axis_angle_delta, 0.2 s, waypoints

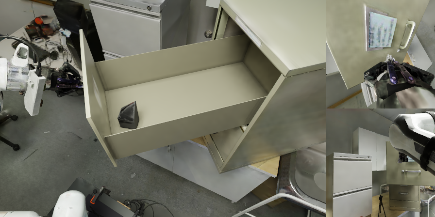R 395 118 602, 71 -44 -54, -45 31 -84, 0. Camera 110 -346 1106, 51 30 -81, 50 -87 -1

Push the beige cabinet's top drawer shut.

position: 2.2 -1.9 0.0; rotation: -0.64 0.67 0.39 1.0
